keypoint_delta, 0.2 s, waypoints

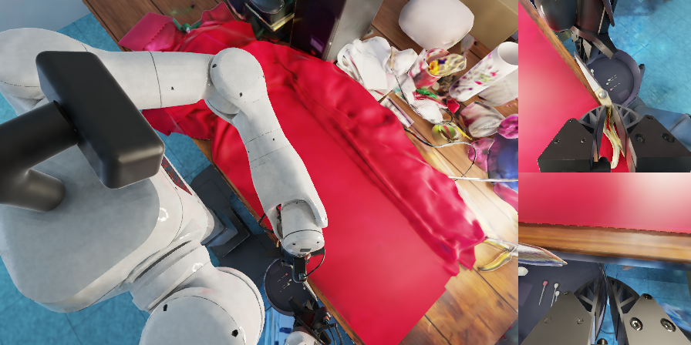R 166 831 -195, 36 87 34, 68 0 -73, 4. L 97 741 -67, 5 93 -37, -100 2 -7, 18. Camera 758, 0 96 27, 100 0 0

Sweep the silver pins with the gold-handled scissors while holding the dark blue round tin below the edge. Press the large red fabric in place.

R501499501502501496496501503 L489500493516499499480501497
